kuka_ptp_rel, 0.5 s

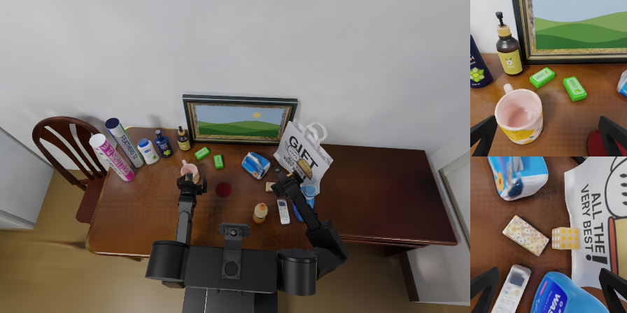R joints -22 36 27 -111 -24 3 81, 447 -238 199, 57 0 -82, 49 -80 34, 99. L joints -2 -4 1 114 5 0 -43, 443 217 198, 93 -3 -35, -3 -100 1, 99. Camera -87 -4 1350, 50 2 -87, 6 -100 1

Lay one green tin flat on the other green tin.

R: PTP_REL {A1 0.00, A2 0.00, A3 0.00, A4 0.00, A5 0.00, A6 0.00, A7 0.08}
L: PTP_REL {A1 7.26, A2 5.07, A3 -2.89, A4 -9.95, A5 -7.34, A6 4.16, A7 -2.86}
L: GRIP(78.2)
